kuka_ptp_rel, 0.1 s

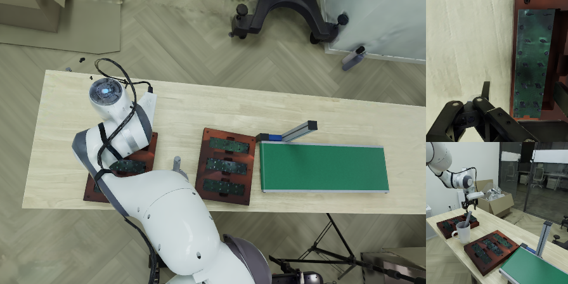R joints 22 61 6 -66 -7 130 -53, 695 343 101, 4 3 -100, -99 13 -4, 75. Camera 454 204 1004, 20 -18 -96, -3 -98 18

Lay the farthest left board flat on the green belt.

PTP_REL {A1 0.19, A2 0.48, A3 -0.13, A4 0.05, A5 -0.12, A6 0.15, A7 0.23}
GRIP(75.6)
